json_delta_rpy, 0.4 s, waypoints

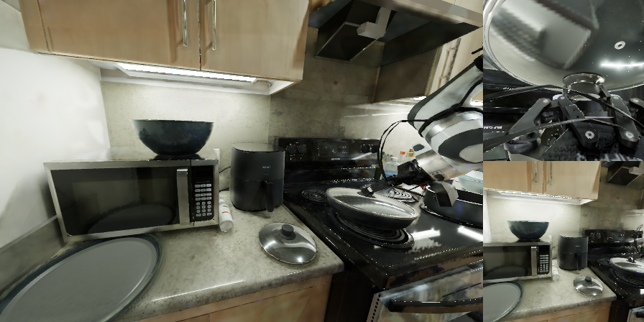R 543 -249 118, 73 7 -68, -9 100 0, 47. Camera 264 424 335, 88 -43 -21, -43 -90 3

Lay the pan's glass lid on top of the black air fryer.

{"arm": {"position": {"x": 15.9, "y": 14.7, "z": 90.4}, "rotation": {"roll": 0.3, "pitch": -0.4, "yaw": -0.1}, "grip": 0.07}}
